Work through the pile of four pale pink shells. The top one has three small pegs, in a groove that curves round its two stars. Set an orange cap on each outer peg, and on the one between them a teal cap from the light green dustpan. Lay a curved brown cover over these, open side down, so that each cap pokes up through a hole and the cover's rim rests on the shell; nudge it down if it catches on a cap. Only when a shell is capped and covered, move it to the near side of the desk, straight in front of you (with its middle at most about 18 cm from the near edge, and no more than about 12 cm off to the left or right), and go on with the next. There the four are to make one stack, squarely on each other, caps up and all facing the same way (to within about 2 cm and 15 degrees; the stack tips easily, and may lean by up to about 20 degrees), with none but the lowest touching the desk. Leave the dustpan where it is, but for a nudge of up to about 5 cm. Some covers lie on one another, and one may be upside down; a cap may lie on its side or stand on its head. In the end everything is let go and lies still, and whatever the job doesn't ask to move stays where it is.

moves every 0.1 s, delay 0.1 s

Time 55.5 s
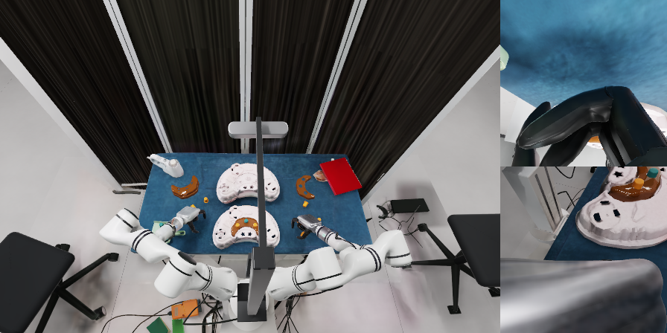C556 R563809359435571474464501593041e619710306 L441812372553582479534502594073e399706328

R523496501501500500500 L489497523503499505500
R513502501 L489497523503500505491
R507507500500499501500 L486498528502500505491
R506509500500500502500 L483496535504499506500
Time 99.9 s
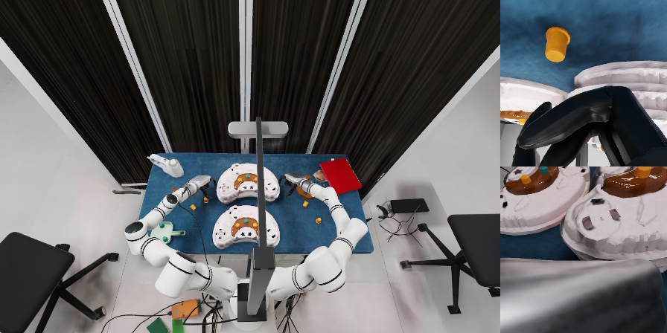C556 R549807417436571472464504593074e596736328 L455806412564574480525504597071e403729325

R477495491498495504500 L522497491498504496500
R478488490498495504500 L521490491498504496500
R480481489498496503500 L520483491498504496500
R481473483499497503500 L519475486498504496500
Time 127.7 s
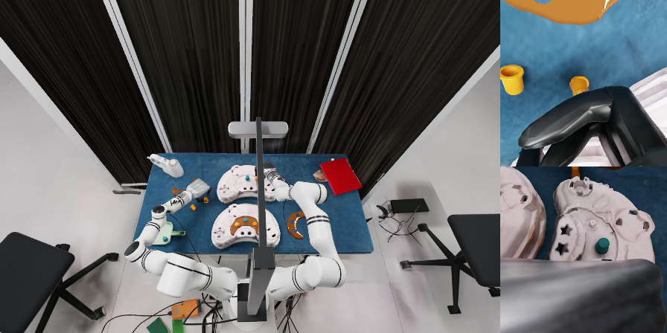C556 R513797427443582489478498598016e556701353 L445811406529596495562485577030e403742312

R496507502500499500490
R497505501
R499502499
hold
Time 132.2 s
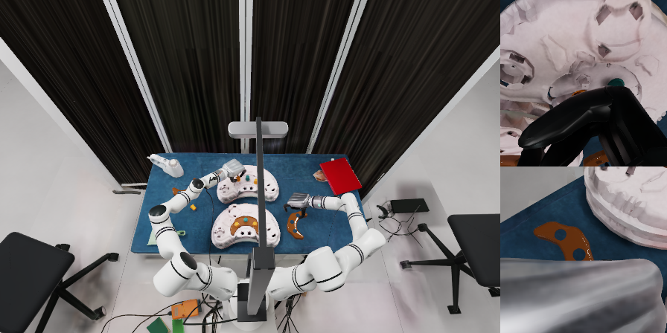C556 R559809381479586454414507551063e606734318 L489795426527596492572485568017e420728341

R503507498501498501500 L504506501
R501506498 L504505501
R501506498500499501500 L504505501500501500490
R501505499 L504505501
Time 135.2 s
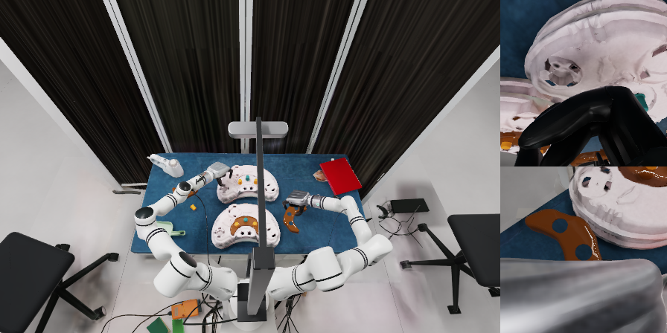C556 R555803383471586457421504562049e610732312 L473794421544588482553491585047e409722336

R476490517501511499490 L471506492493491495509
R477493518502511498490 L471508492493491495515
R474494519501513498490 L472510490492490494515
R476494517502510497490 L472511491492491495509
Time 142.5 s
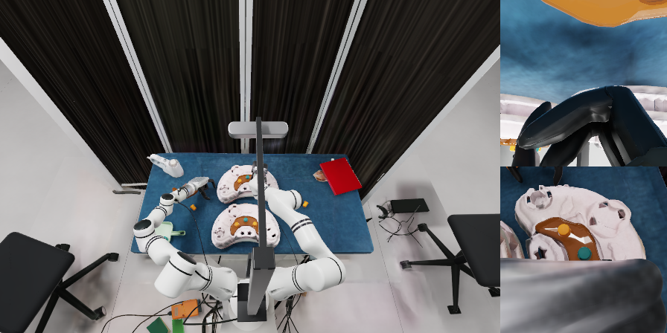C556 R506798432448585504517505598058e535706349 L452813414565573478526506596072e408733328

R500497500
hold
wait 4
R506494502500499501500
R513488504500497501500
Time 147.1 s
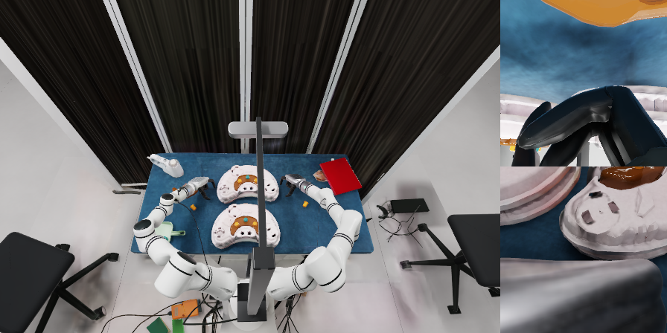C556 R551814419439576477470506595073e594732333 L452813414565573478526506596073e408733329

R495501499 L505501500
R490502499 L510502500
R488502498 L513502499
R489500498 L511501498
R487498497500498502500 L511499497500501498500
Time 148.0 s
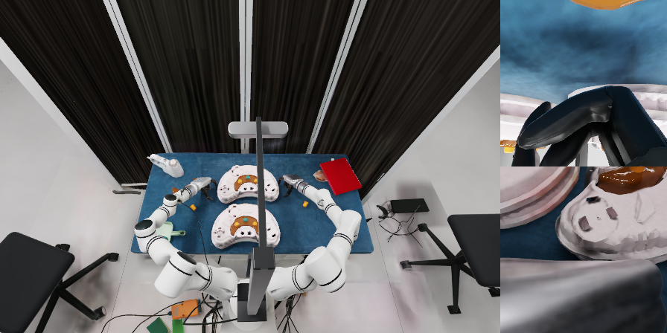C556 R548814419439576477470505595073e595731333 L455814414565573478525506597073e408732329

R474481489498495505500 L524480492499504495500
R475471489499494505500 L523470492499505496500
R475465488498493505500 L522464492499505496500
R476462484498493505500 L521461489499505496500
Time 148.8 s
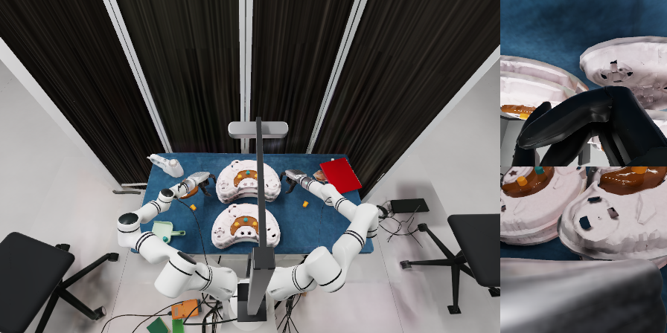C556 R548795411439575475468505595073e606714330 L455795407565573477527506596073e398715326

R477492463498494505500 L520491468499504496500
R478494457498494505500 L520492463499504496500
R477495459498494505500 L519494464499505496500
R478494460498495505500 L519493464499505496500
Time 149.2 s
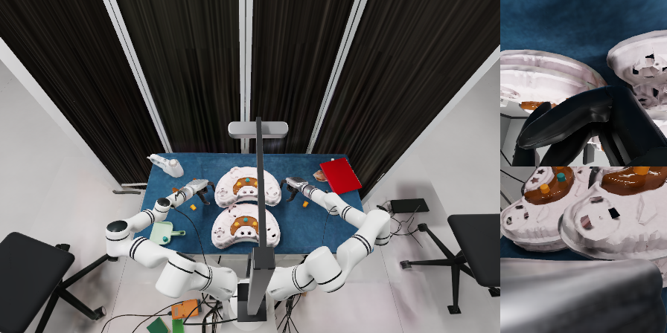C556 R548795400438574474467506594073e612712323 L454795396565573477527506596073e393713317

R478494456498494505500 L518493460499505495500
R478494460498494505500 L518494464499504495500
R479493460498494505500 L518493465499504495500
R480493456499495505500 L518492461500505496500
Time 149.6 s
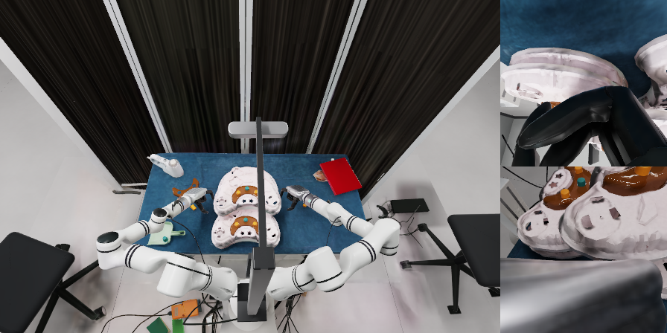C556 R547795389438574473466506594073e616712315 L454795385565572477528506596073e390713309

R479494459499495505500 L518493464499504496500
R480493460498495505500 L518493464499504495500
R480492456498494505500 L518493460499505495500
R480493460498494504500 L518494464499504495500
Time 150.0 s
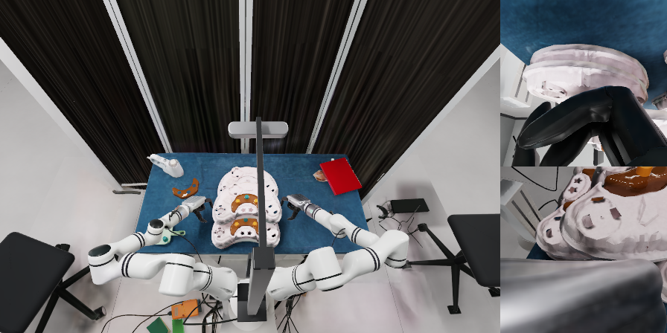C556 R547795374438573472464506593073e619713304 L453795372565573476528506596073e387713296

R481494460499495504500 L519492463499505495500
R482493459499495505500 L519492463499505495500
R481493462498495506500 L518493465499504495500
R480493475499495505500 L518493477500504495500
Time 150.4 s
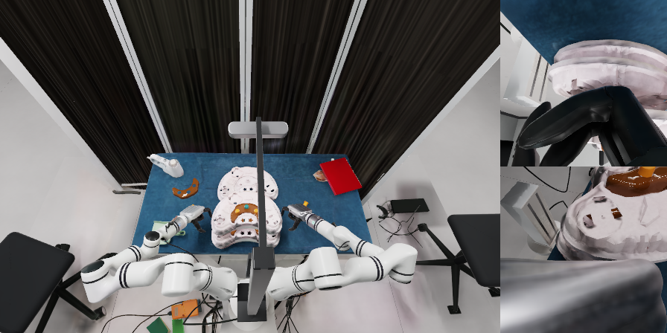C556 R547795362438573471463506593073e621714294 L453795360565572476529506595073e387714285

R481496478499495505500 L518496481499504495500
R481498477499495505500 L518498481499504495500
R481499477498495505500 L518499480499504495500
R480497480498495505500 L518498483500504495500
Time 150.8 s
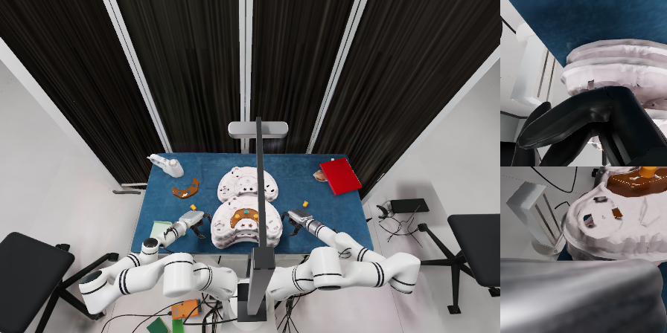C556 R547796358438572470462506592073e621716288 L453797355565572475529507595073e388715279

R481496482499496505500 L518496486500504496500
R481497485499496505500 L518497489499504496500
R480498488499495505500 L518499491499503495500
R480500488499495505500 L518501491500503495500
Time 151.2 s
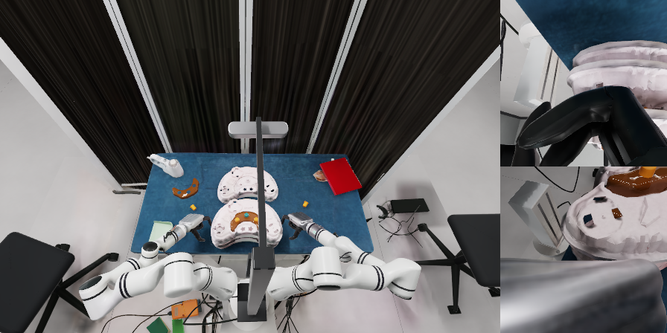C556 R547798355438572470462505592073e620718285 L453798353565572475529506595073e389717276

R481500488498495506500 L519501491500504495500
R481499489498495506500 L519499492499504495500
R481496490499495505500 L519496492499504495500
R481494490499496505500 L519495492499504495500
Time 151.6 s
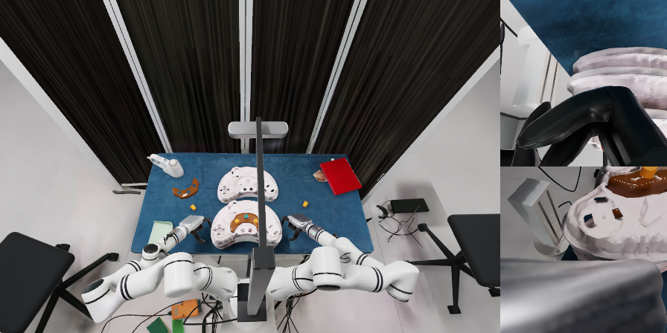C556 R547800355437572470462506592073e620720284 L453800353565572476529506595073e390719275

R481493490499496505500 L519494492499504495500
R481492490499495505500 L519494492499504495500
R481492491499495505500 L519494492499504495500
R481492491499496505500 L519494492499504495500
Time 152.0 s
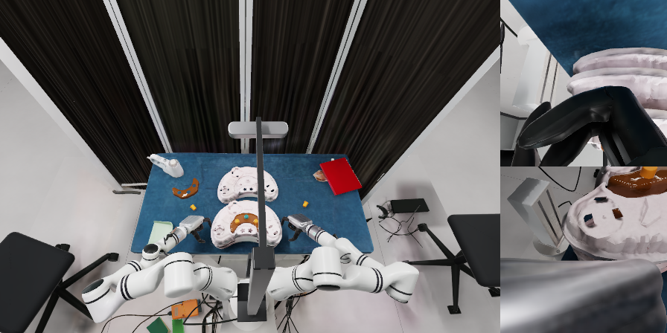C556 R547801355437572470462505592073e620720283 L453800353565572476529506595073e390719275

R481493490499496504500 L519494492499504495500
R480493490499496504500 L519494493499504495500
R480492491499495505500 L518494493499504495500
R481491491499495505500 L519494493499504495500
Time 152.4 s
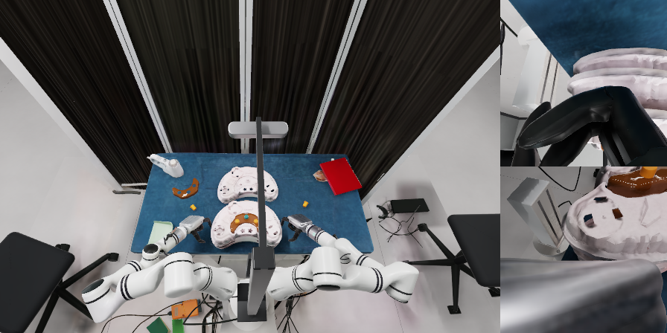C556 R547801354437572470462505592073e620720283 L453800353565572476529506595073e390719275

R481492491499495505500 L519493492499504495500
R481493491498496505500 L519493492499504495500
R481493490498496505500 L519493492499504495500
R481493490499496504500 L520493493499504495500
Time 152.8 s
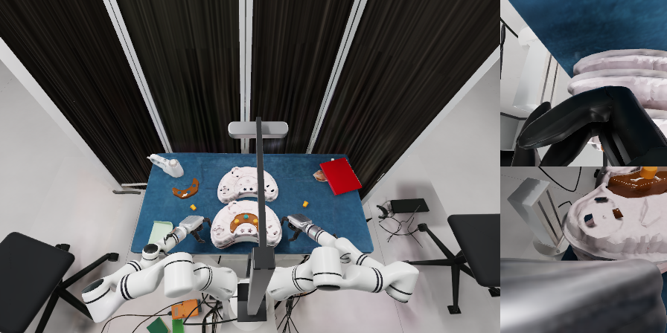C556 R547801355437572470461505592073e620720284 L452801353564573476529506595073e390719275

R482493490499496504500 L520493493500504495500
R481492491499495505500 L519493493500504495500
R481492491499495505500 L519492493499504495500
R481492490499496505500 L519492493499504495500
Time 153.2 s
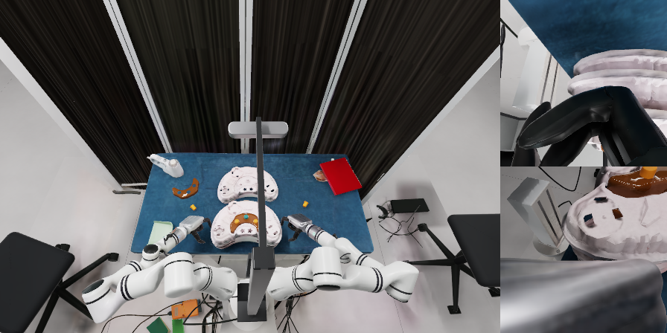C556 R547801355438572470461505592073e620720284 L452801353564573476529506595073e390719275

R481492490499496505500 L519493493499504495500
R481492491499496505500 L519493493499504495500
R481492491499496505500 L519493493499504495500
R481492491499496505500 L519493493499504495500
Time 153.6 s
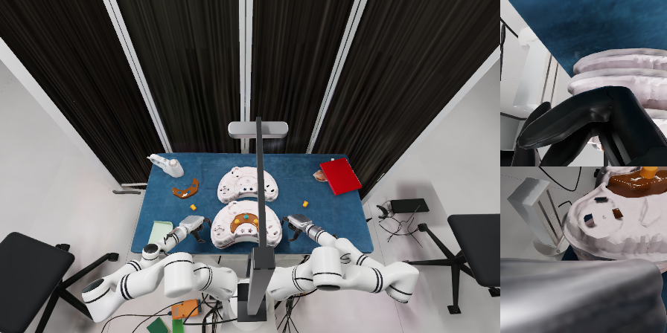C556 R547801354437572470462505592073e620720283 L453800353564573475530506595073e390719275

R481492491499495505500 L519493492499503495500
R480492491499495505500 L519493492499503495500
R480493491498496505500 L519493492499504495500
R481493491498496505500 L519493493500504495500
R481492490499496505500 L519493493500504495500
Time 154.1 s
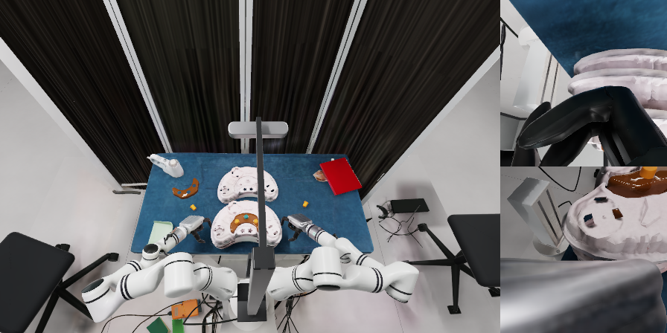C556 R547801355437572470462505592073e620720283 L452801353564573476529506595073e390719275

R481492490499496504500 L519493493499504495500
R481492490499495504500 L519493493499504495500
R480492491499495505500 L518493493499504495500
R480492490499495505500 L518494493499503495500
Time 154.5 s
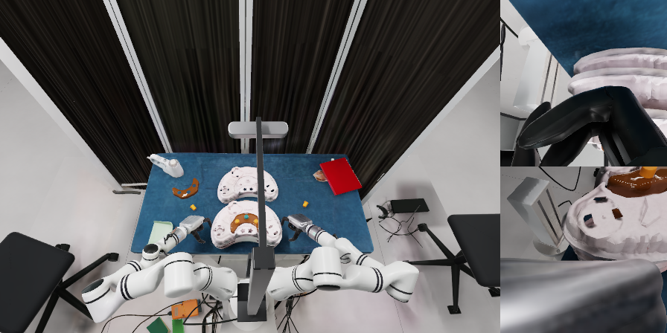C556 R547801355438572470462506592073e620720284 L453800353564573475530506595073e390719275

R480492490499495505500 L518493493499503495500
R480492490498496505500 L519493493499504495500
R481498490499496505500 L519497494500504495500
R481504491499496506500 L519501494500504495500
R481506491499496506500 L520503494500504495500
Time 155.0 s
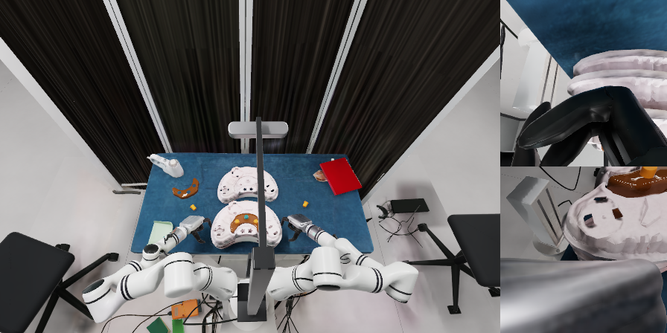C556 R547803355437572470462505592073e619722283 L453802353564573476530506595073e390721275

R480504491499495505500 L520503494500504495500
R482499492499496504500 L517500494500503496500
R484495493499497504500 L515497495499503496500
R488495496500497503500 L511497497499502497500
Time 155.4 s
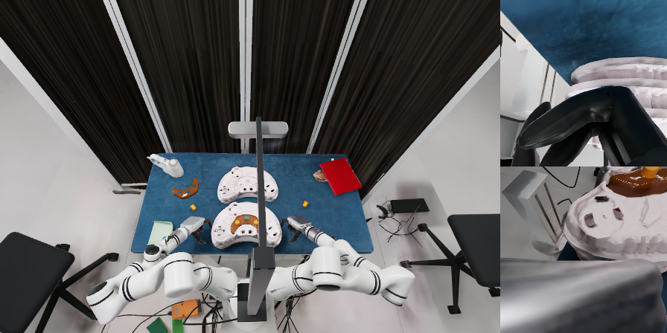C556 R547806355437572470462505592073e618725282 L453804353564573476530505595073e391723274

R492496499500498502500 L506498499500501498500
R495497500500499502500 L502499500500500499500
R499498501500500501500 L499499502500500500500
R505499501 L493499501
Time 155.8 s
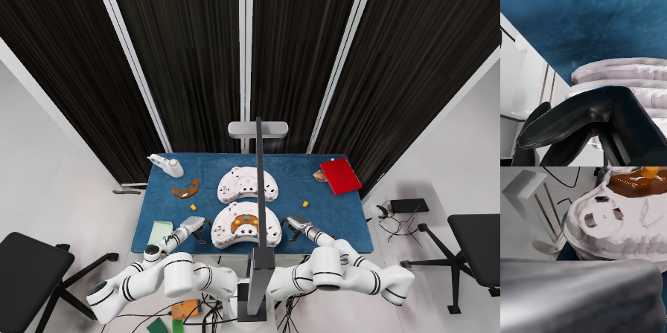C556 R547805355437572470461505592073e618725281 L453804353564573476530505595073e391723274

R511499500 L487499501
R511489501502499498500 L487490500500500501500
R505477502504498496500 L491479500499501502500
R503482506505494494493 L481484499499503503479
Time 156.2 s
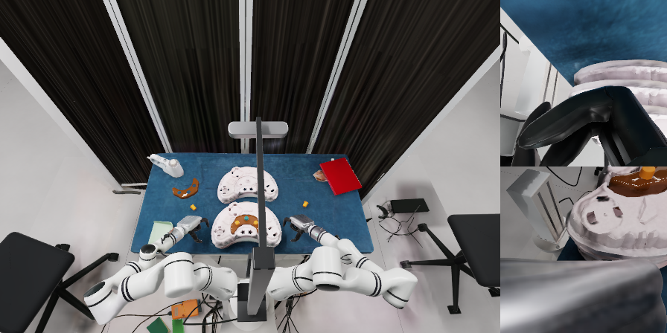C556 R550801355439574471460503592073e618723280 L449800353564573475530506595073e390720274

R505494509506491493493 L468495500499504505479
R506499511507491493500 L461501499498504505492
R505501511507491493490 L462504499498504504483
R504503511506491493491 L462506500498504504482
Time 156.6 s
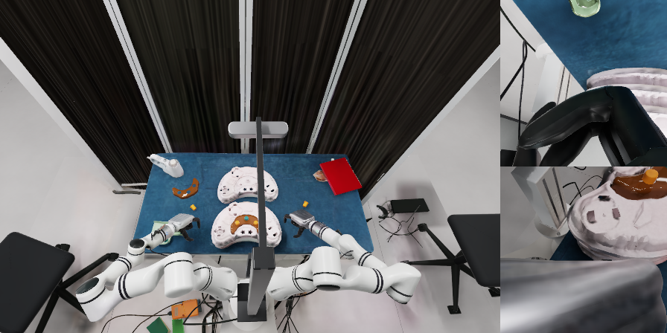C556 R552799359451582471449499586067e619720283 L436800353558576470536510593048e389714275

R505504511506491494500 L462507500498504504495
R503502508504494496500 L475504501499503503500e500504502
R503502508504494496490 L475504500499502502493e500505503
R504503510505492495490 L470505499499503502493
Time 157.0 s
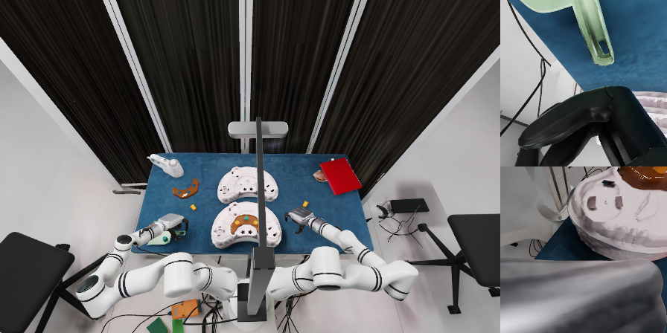C556 R554801363460588472440498580057e619722286 L424802353553577465540513590038e388714277

R505504512506491494500 L462507500499503504500
R502502507504494496500 L476505501499502503500
R503502508504495496492 L477504501499502502500
R505504511506493494492 L470506499499504503500
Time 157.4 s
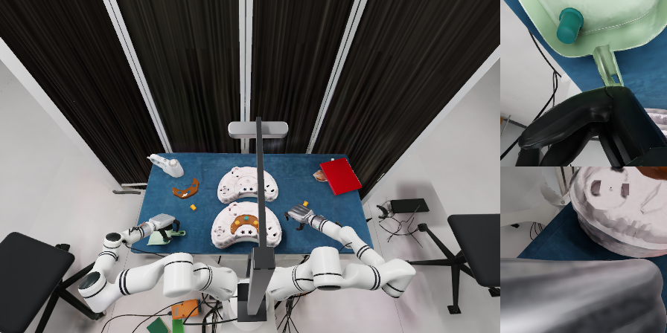C556 R556802366470592475432497573048e618725287 L412804352548579462544516588034e388716281

R506504513507492493500 L463507500498504503500
R502502507504495496500 L477504501
R506503512507495494500 L487509501499501501500
R511505520512493490500 L490517500500502502500
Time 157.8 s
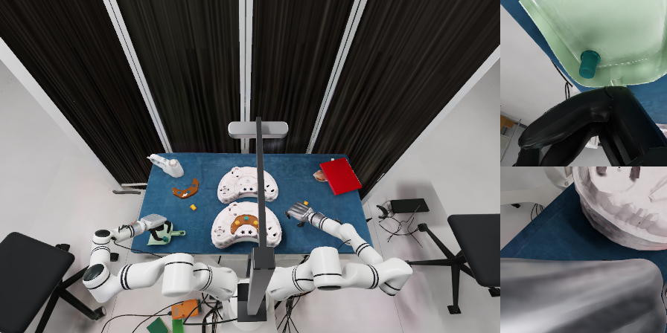C556 R559804371481597482425498566044e617728288 L402807352543580459547519586034e388718287

R514505524514496489500 L493513499
R515504523515498489500 L498505499
R516505523515499488500
R516505523515499489500
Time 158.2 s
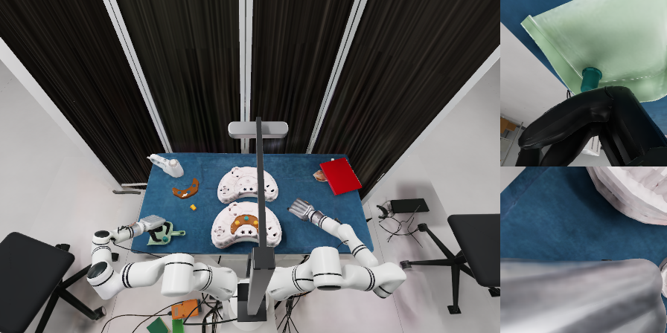C556 R564806379497600501421497561044e613735287 L400810352542580458547520586034e388721289

R515505523515499489500
R515505523515499489500
R515505523515499489500
R514505521514499491500
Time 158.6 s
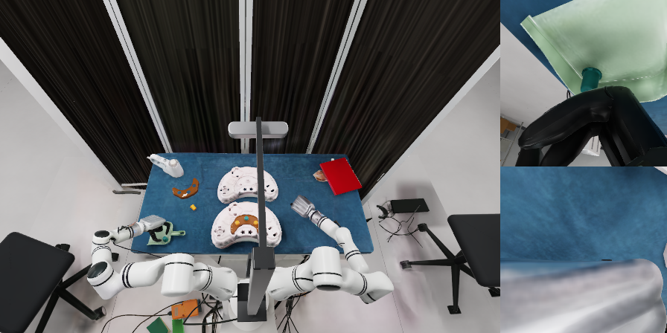C556 R572808391518595527418499557044e604746284 L400810352542580458547520586034e388721289

R508504512508500496500
R506503510506500497500
R508502513508499494500
R507503512507500496500
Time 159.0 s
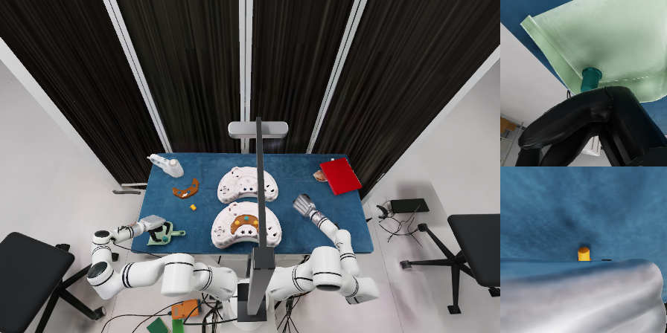C556 R576809396527588539417500556044e596754283 L400810352542580458547520586034e388721289

R504502510506500497500
R502504507504500498500
R500506504502499499500e500501505
R500507502502499499500e502499505
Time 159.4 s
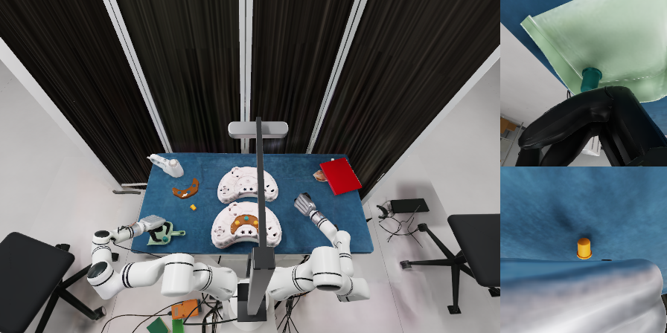C556 R578811399530584546417500555044e592757285 L400810352542580458547520586034e388721289

R501507502
R501508502501500500500
R499505503502499499500
R499503501
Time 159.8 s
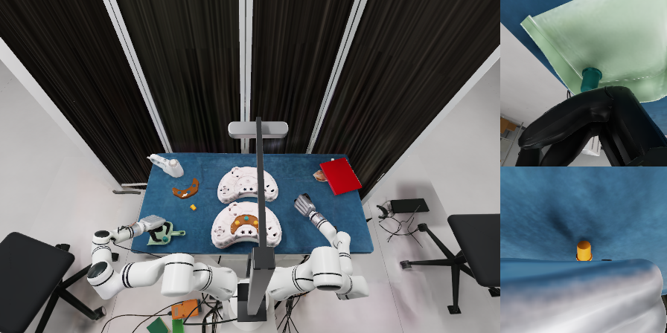C556 R578813400532582547416501555044e591757286 L400810352542580458547520586034e388721289

hold
hold
hold
R500505501 L500505500
R500510501 L500511500
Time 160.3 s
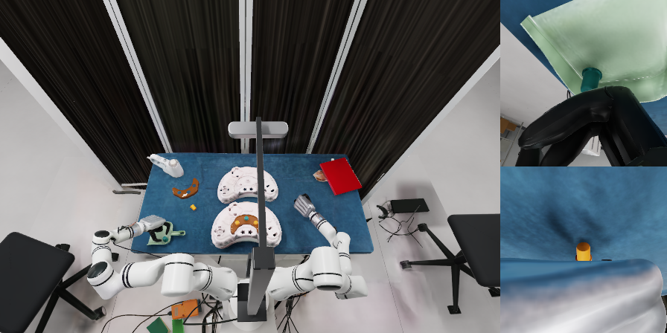C556 R578814400532582548416501555044e590758287 L400811352542581458547520586034e389721289

R499512500500501501495 L501513500
R498511500500500501495 L501512500
R499510500e502499506 L500510500
R500508501e504498506 L500509500
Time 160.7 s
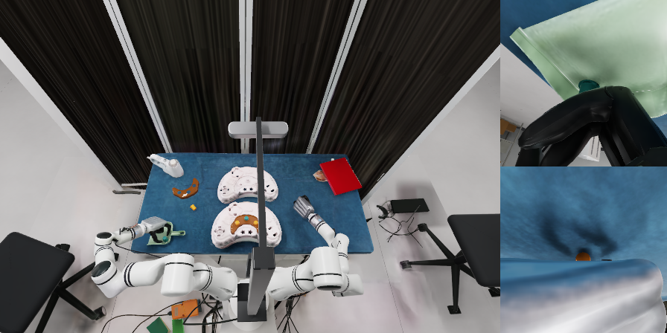C556 R578819400531582548416500555040e588759289 L400815352542581458547520586034e390724290

R500506500499500500493 L500505500499499500491
R500503499500500500493 L501502500499500500491
R501501500500500500476 L500500501500500500482
R500500500500501500478 L500500501500500500485
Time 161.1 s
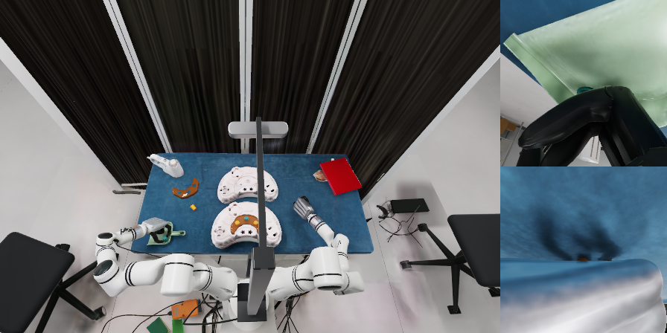C556 R578821400531582548416500555016e589759290 L400817352542580457547521586017e390726291

L500500500500500500494
Re507496501 L500500500500500500494
Re508495501 L500488500501499500494
L500477501
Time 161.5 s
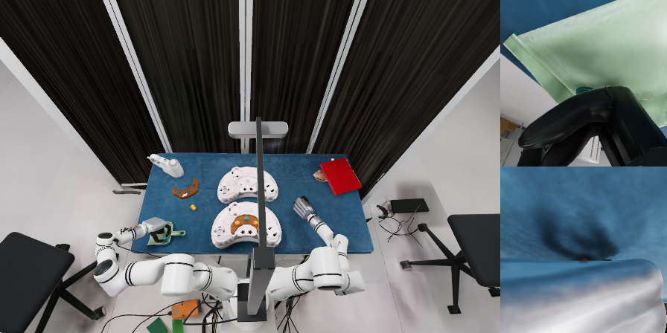C556 R578820400531582548417500555016e590758290 L400817352542580457547521586017e390725291

L508473509501498500490
L517474516501497500490
L521476517501498500490
L522485518501498500490
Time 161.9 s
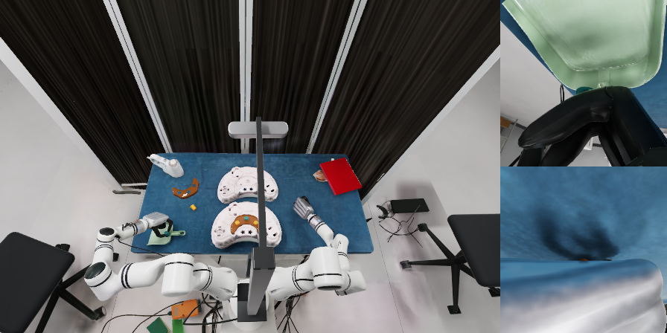C556 R578821400531582548417500555016e591758290 L406805357545580460544520588017e388717288

L525493521501498501490
Re507495502 L529497523501498501490
Re508495502 L520497516
L519497515501499500490
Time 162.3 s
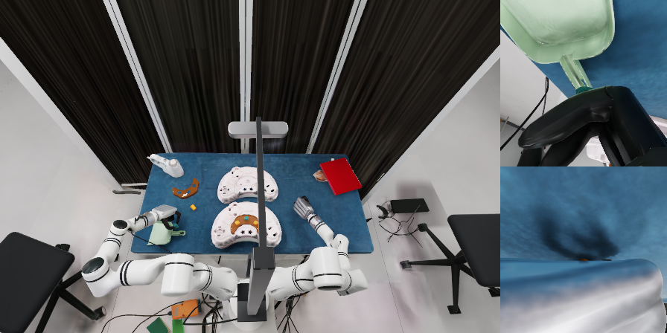C556 R578820400532582548417500555016e592757291 L416803365546581462541518589017e387714291

L522498519501497500490
L529496523
L519497515
L519497516501499500490
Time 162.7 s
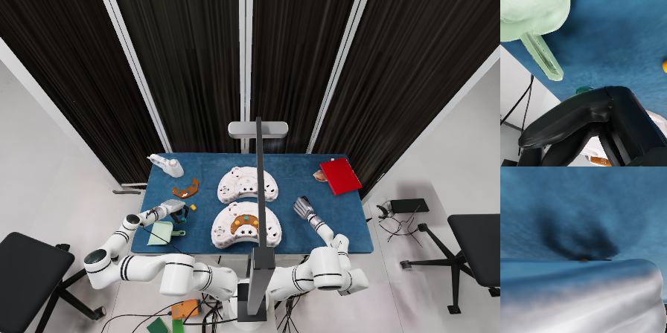C556 R578820400531582548417500555016e592757291 L425802373547581464539517591017e387712298

L523498520500497500490
L529496523501498500490
Re506496503 L518498515
Re506496503 L518498515501499501490
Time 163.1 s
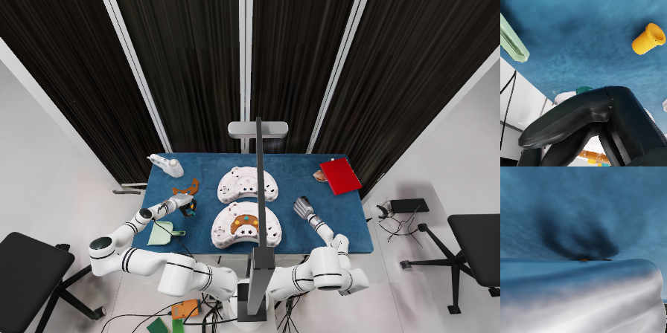C556 R578820400532582548417500555016e593756291 L434801380549581467535517592017e389709307

L524497519501497500490
L530495523501498500490
L519498515
L518498516501499501490
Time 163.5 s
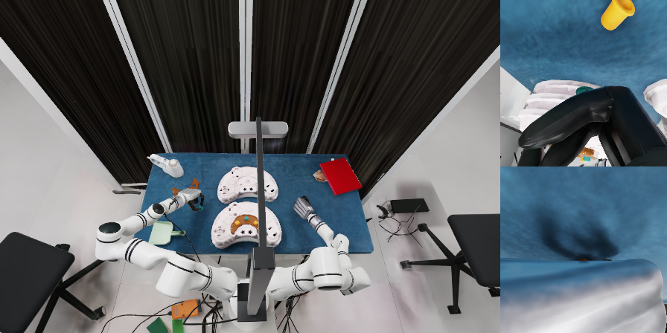C556 R578820400532582548417500555016e594756291 L444800388550581469532516593017e393705318

L522499519501497500490
L529498523501498500490
L520499515
L519500516501498501490
